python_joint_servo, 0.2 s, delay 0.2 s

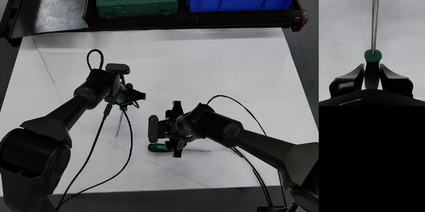R joints 45 105 -63 6 35 -48, 271 2 91, 22 28 -94, -98 5 -21, 65. L joints -20 110 -73 -4 41 -10, 394 145 85, 26 -10 -96, 14 99 -6, 29. Camera 26 31 790, 44 0 -90, -3 -100 -1
right.servo_j([0.791, 1.827, -1.103, 0.111, 0.606, -0.833])
right.gripper.move(0.065)
left.servo_j([-0.356, 1.924, -1.273, -0.063, 0.715, -0.175])
left.gripper.move(0.029)

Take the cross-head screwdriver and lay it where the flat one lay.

right.servo_j([0.826, 1.904, -1.192, 0.184, 0.771, -0.784])
right.gripper.move(0.066)
left.servo_j([-0.311, 1.979, -1.287, 0.075, 0.637, -0.330])
left.gripper.move(0.000)
